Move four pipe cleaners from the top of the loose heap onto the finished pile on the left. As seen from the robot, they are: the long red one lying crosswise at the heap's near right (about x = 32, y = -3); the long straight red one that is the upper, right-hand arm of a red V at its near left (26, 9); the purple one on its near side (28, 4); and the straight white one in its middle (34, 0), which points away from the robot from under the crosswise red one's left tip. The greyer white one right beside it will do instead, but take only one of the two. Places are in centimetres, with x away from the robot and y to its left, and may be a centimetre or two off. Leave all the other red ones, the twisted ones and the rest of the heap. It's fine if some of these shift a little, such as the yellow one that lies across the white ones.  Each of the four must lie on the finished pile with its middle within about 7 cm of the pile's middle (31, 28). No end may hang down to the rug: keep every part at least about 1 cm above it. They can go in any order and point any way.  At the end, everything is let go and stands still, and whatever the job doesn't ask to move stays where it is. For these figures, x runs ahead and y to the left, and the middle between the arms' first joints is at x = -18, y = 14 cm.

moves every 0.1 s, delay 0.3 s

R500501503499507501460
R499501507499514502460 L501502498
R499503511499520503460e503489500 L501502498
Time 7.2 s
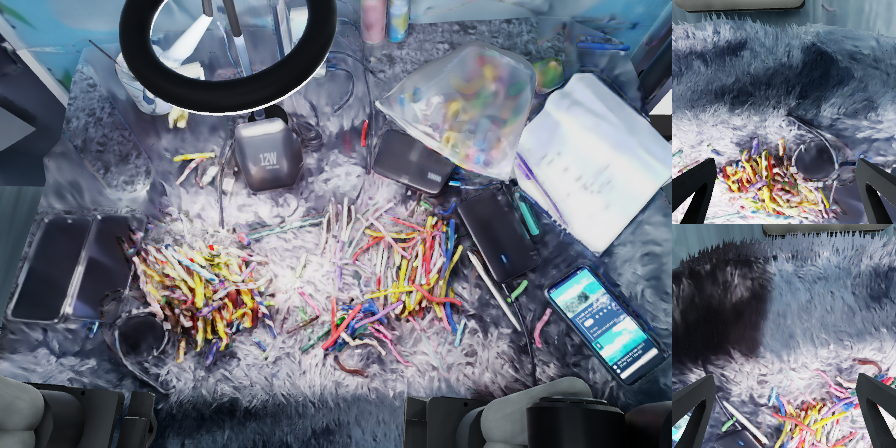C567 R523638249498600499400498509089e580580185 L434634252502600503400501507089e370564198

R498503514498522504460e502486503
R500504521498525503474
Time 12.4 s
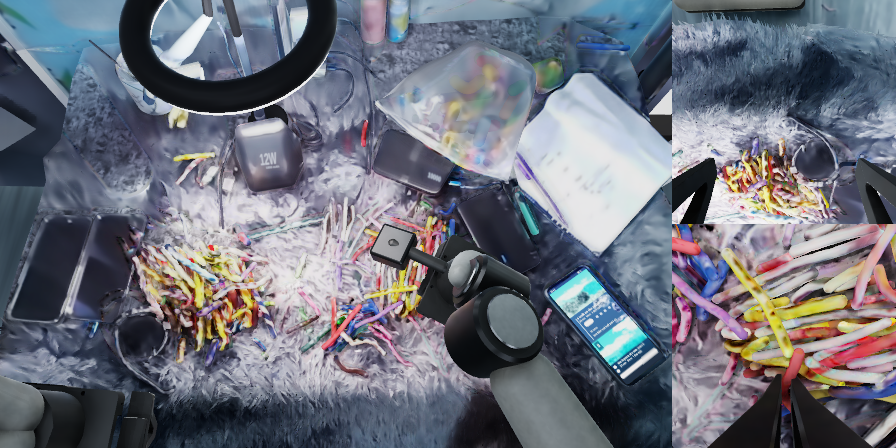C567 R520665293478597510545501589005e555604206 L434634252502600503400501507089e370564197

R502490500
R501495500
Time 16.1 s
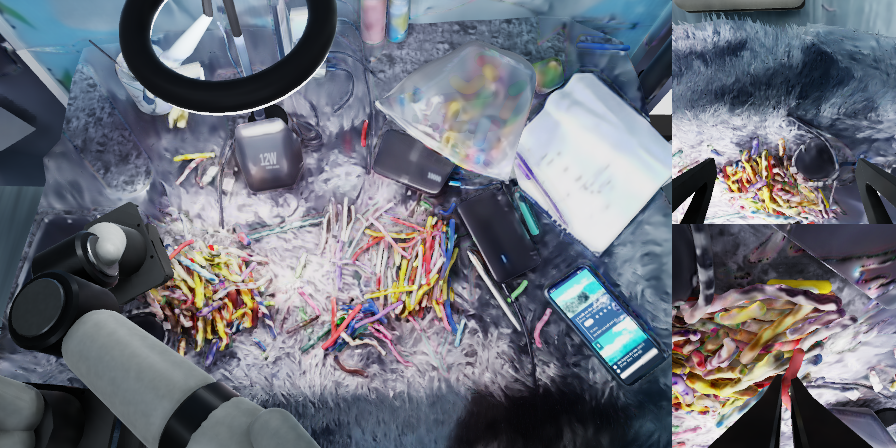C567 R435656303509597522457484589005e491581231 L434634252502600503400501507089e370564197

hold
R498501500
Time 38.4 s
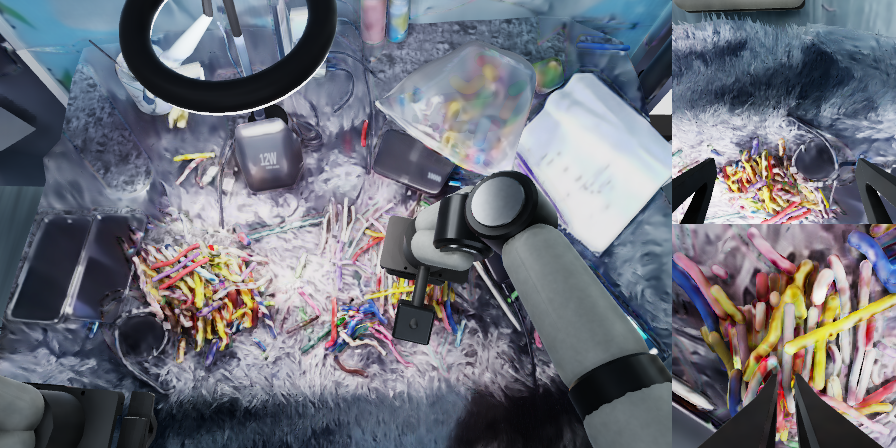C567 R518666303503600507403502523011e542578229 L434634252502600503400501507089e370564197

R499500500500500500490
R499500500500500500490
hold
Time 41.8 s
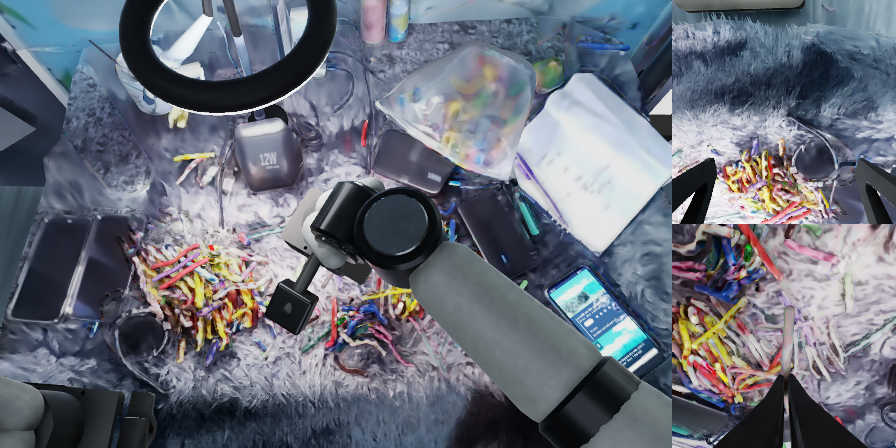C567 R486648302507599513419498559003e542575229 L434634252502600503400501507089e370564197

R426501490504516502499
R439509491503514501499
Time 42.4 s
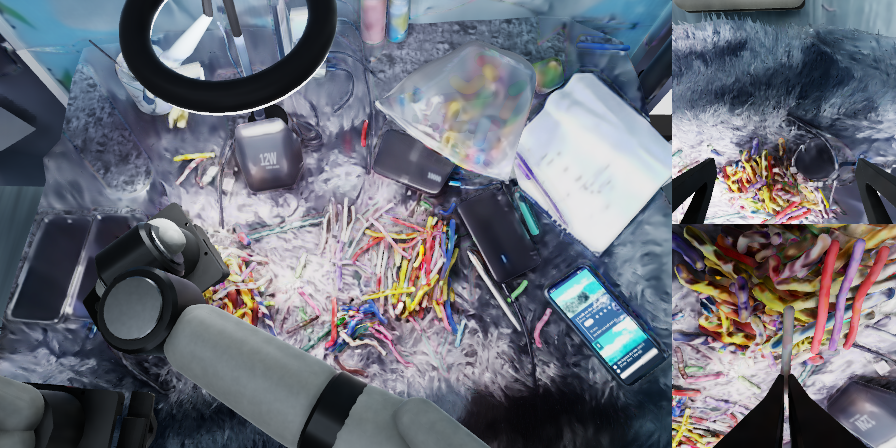C567 R447652298511598517446492584002e512584233 L434634252502600503400501507089e370564197

R499506500
R498502500
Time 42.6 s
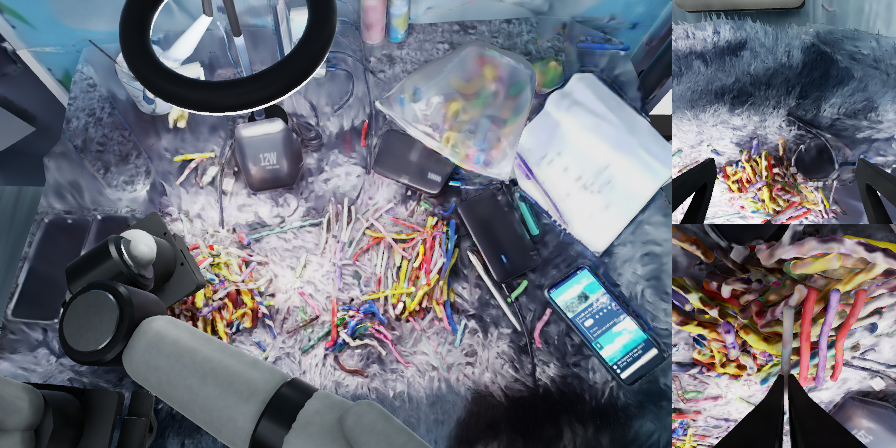C567 R443653298510598518447490584002e507584233 L434634252502600503400501507089e370564197

R499502500
hold
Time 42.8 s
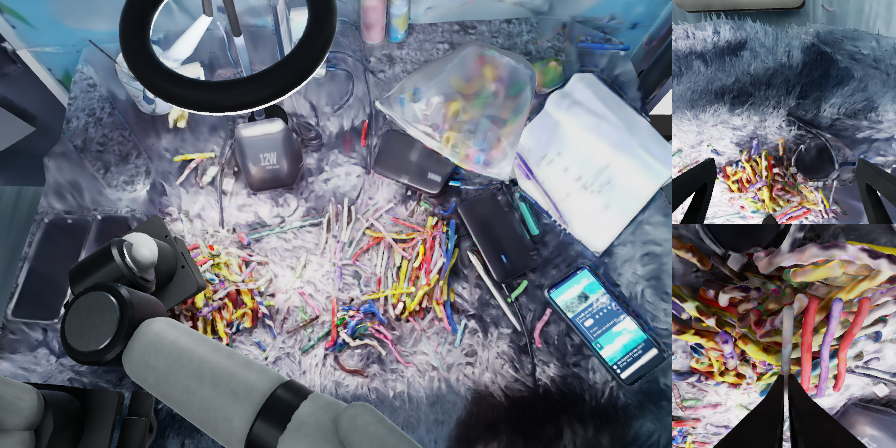C567 R444655298511598517447491584002e507584233 L434634252502600503400501507089e370564197

R499501501
R499501500
hold
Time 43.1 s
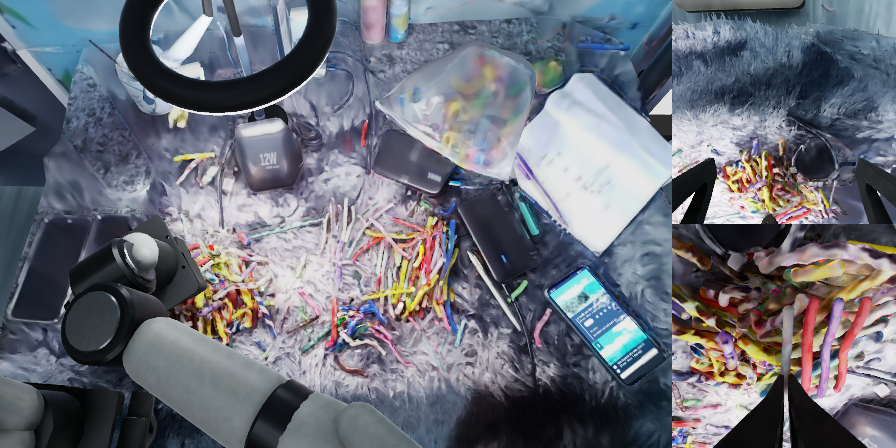C567 R444655298510598517447491584002e507585233 L434634252502600503400501507089e370564197

hold
R500500500500500500514
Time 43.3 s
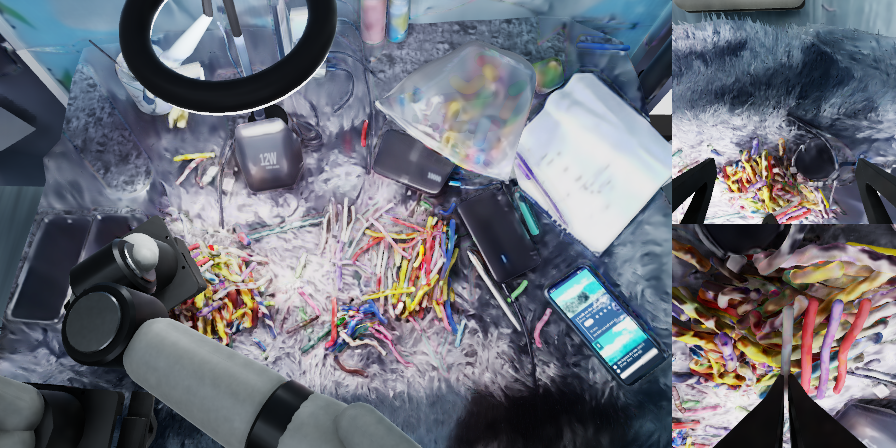C567 R444655298510598517447490584002e507585233 L434634252502600503400501507089e370564197

R500500500500500500509
R500500500500500500506
hold
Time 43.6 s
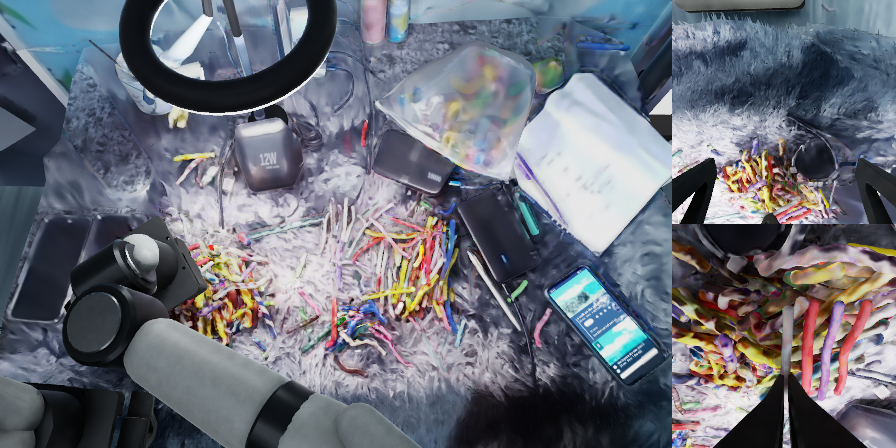C567 R444655298510598517447490584004e507585233 L434634252502600503400501507089e370564197

hold
hold
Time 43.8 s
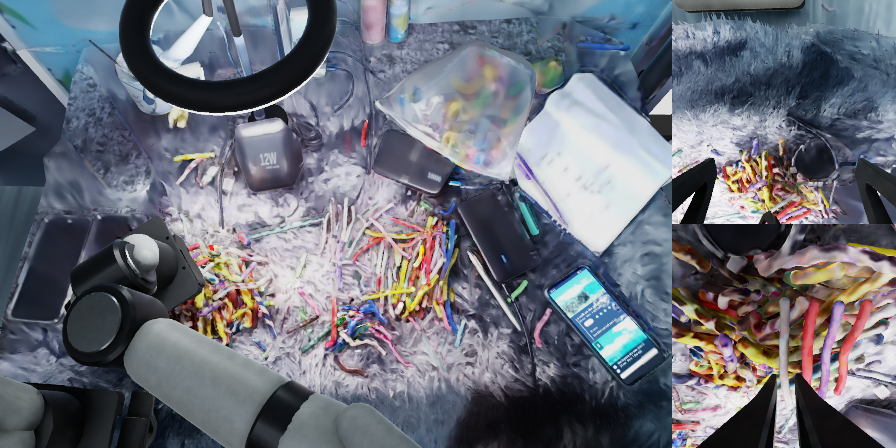C567 R444655298510598517447490584011e507585233 L434634252502600503400501507089e370564197

R501492500
R502483500
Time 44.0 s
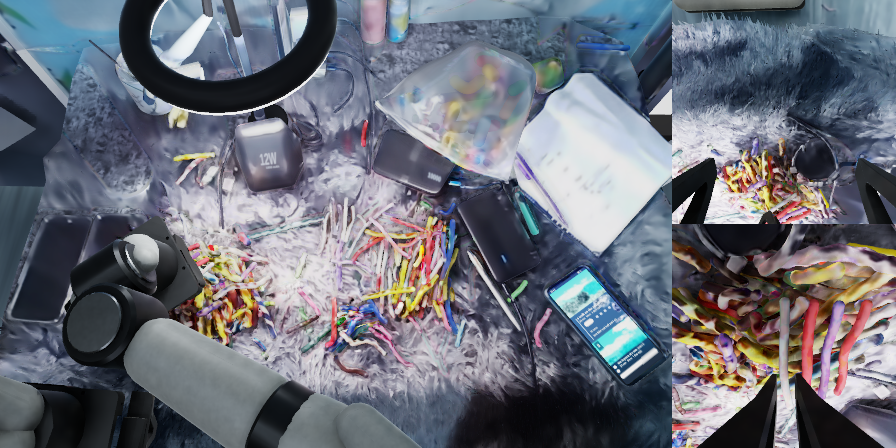C567 R444655298510598517447490584011e507585233 L434634252502600503400501507089e370564197

R513470493500499500540
R528463488499499500540
R550473482497497499540
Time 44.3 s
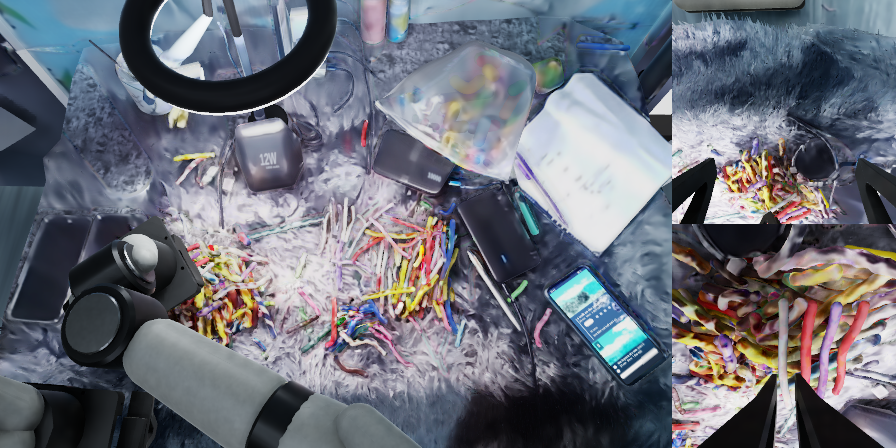C567 R443653297509598518447490584011e509584233 L434634252502600503400501507089e370564197

R564485477495495499540e569473496
R571495473493492499534e572471488
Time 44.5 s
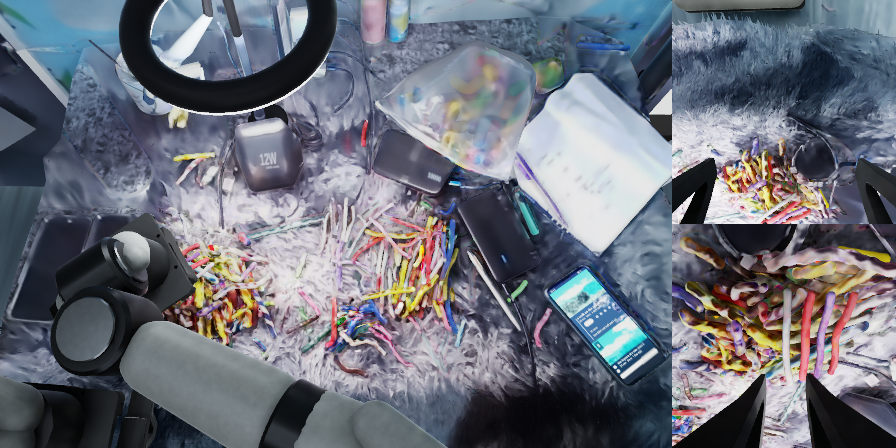C567 R446645294507598518445489583044e516582233 L434634252502600503400501507089e370564197

R570493476494491500518
R560492479493490501505
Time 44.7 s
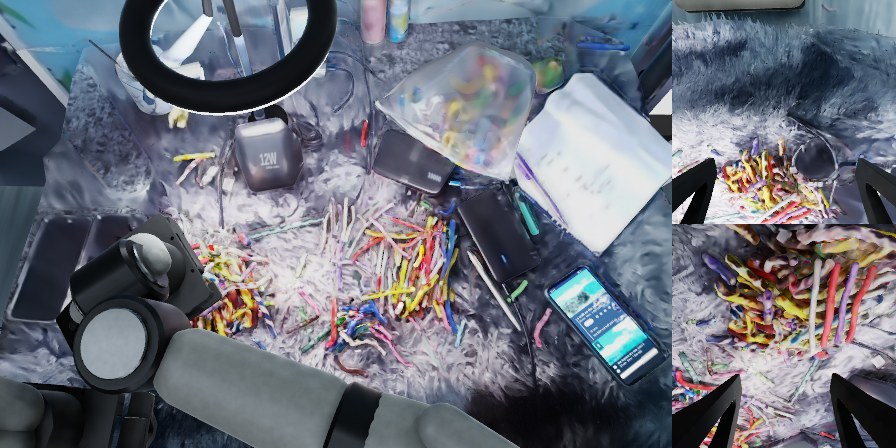C567 R456642288506599513442492581072e529578232 L434634252502600503400501507089e370564197

R552493480493490501500 L498500501
R536495486494492502500 L497501502
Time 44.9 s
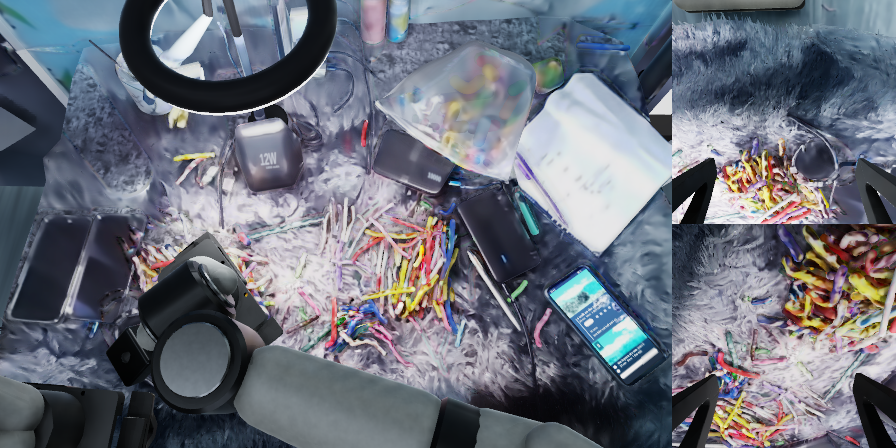C567 R472641280504600507435497576089e545573227 L435634251503600502400502508089e370564198

R524496491495493502500e518482489
R511496496498496501500e507486496
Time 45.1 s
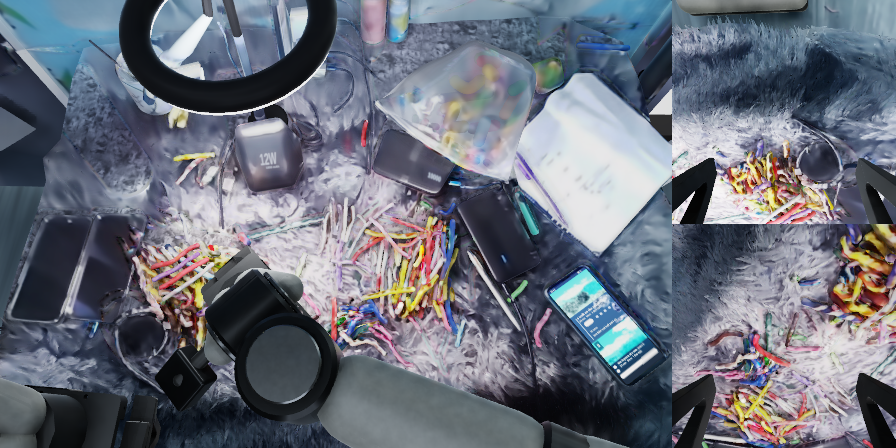C567 R480641276503600503430499572089e551570224 L435634251503600502400502508090e370564198

R504495501
hold
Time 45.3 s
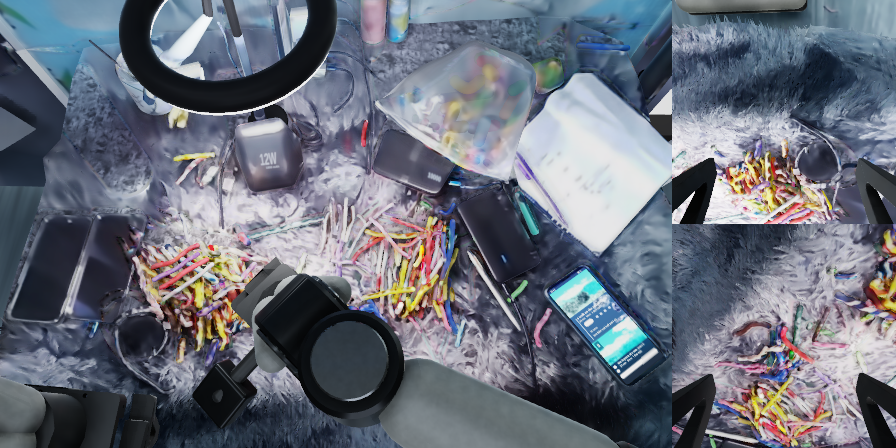C567 R485640274500600499427501569089e555567221 L434634252502600502400502507090e370564198

hold
hold
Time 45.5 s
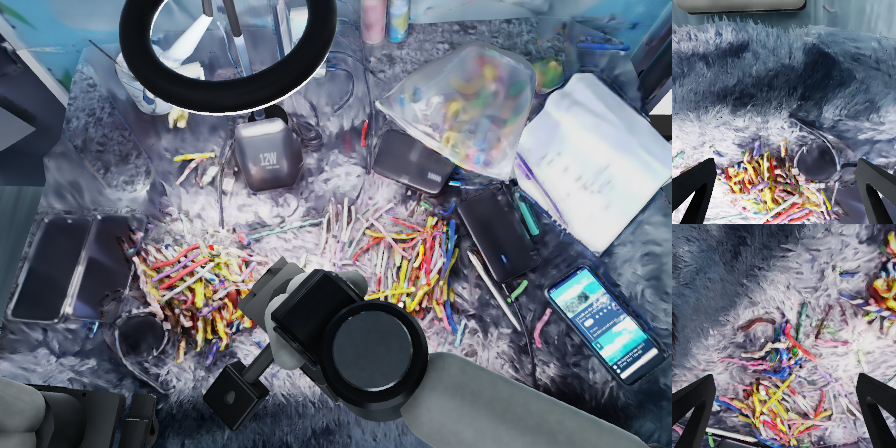C567 R485639275500600500427500568090e556566221 L434634252502600502400502507090e370564198

hold
hold
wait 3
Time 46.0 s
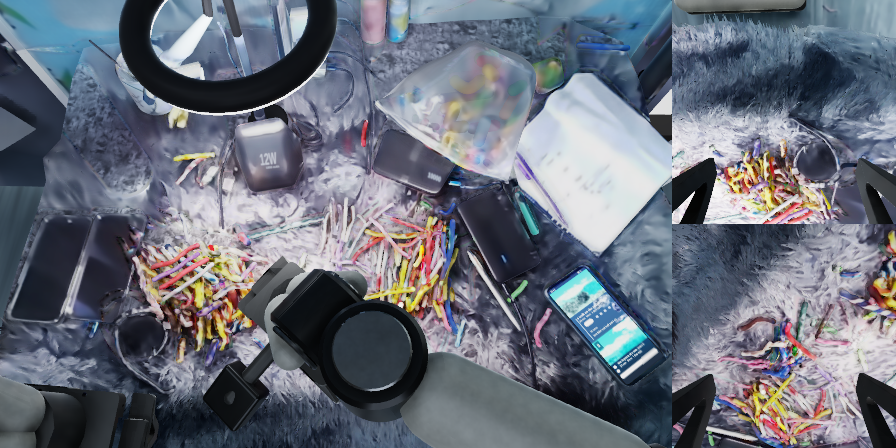C567 R486639275501600500427500568089e556566221 L434634252502600502400502507090e370564198

hold
hold
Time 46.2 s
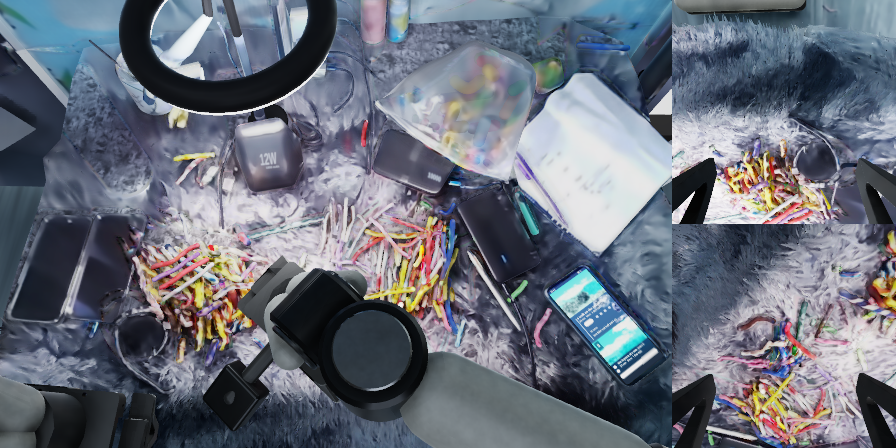C567 R485639275501600500426500568089e556566221 L434634252502600502400502507090e370564198

hold
hold
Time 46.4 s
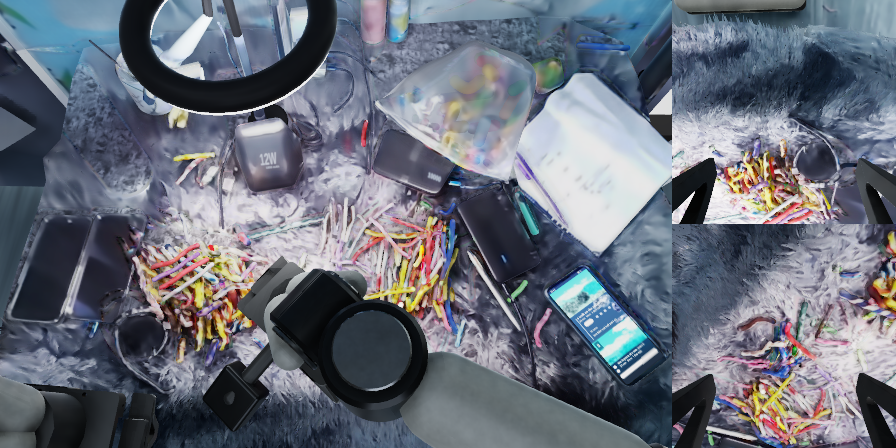C567 R485639275500600500426500568089e556566221 L434634252502600502400502507090e370564198

hold
hold
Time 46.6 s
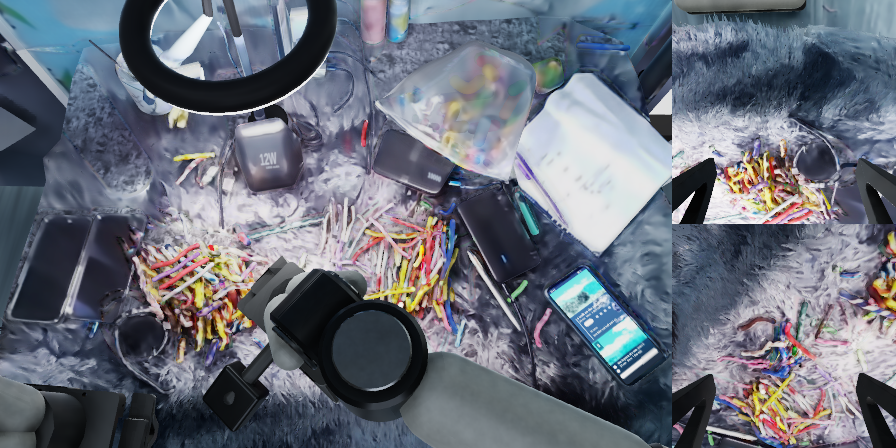C567 R485639275500600500426500568089e556565221 L434634252502600502400502507090e370564198

done
